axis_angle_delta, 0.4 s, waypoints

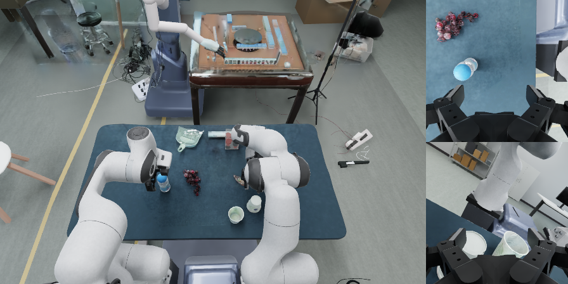R 375 -213 146, -97 1 -24, -12 85 52, 85. L 326 237 306, -3 1 -100, -100 1 3, 85. Camera -108 -21 1256, 56 2 -83, 5 -100 1

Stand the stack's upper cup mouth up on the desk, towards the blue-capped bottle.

right position: 1.7 -2.1 -5.4; rotation: -0.91 0.06 -0.41 31.2
